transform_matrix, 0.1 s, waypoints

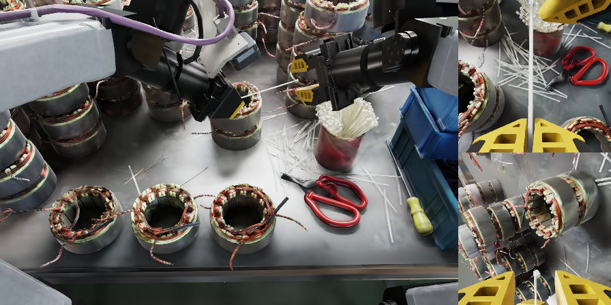R 356 -118 225, 60 56 -57, -53 -25 -81, 26. L 318 -10 209, 29 -69 -66, -92 -40 1, 1. Camera -93 -2 539, 67 1 -74, -1 -100 -2
right matrix: 0.594 -0.531 0.604 0.356 -0.791 -0.252 0.557 -0.118 -0.144 -0.809 -0.570 0.225; gripper: 0.026
left matrix: 0.270 -0.918 0.290 0.318 -0.600 -0.397 -0.695 -0.010 0.753 0.014 -0.658 0.209; gripper: 0.001

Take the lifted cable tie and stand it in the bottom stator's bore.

right matrix: 0.555 -0.523 0.646 0.343 -0.831 -0.321 0.454 -0.168 -0.030 -0.789 -0.613 0.227
left matrix: 0.340 -0.895 0.288 0.284 -0.641 -0.445 -0.625 0.055 0.688 0.028 -0.725 0.210; gripper: 0.000
